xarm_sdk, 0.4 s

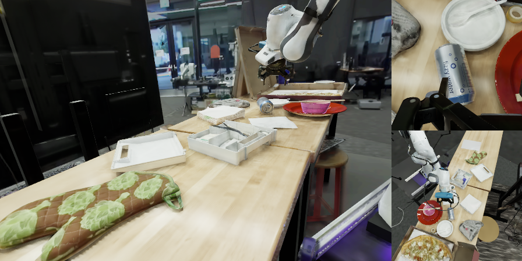R 579 -242 141, 39 -43 -81, -79 -61 -5, 88. Camera -75 581 276, 82 -47 -32, -52 -85 -9
arm.set_servo_cartesian([579.4, -242.1, 141.0, -176.3, -35.6, -54.4])
arm.set_gripper_position(846)

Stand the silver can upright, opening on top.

arm.set_servo_cartesian([601.4, -220.0, 127.7, -180.2, -37.8, -40.1])
arm.set_gripper_position(849)
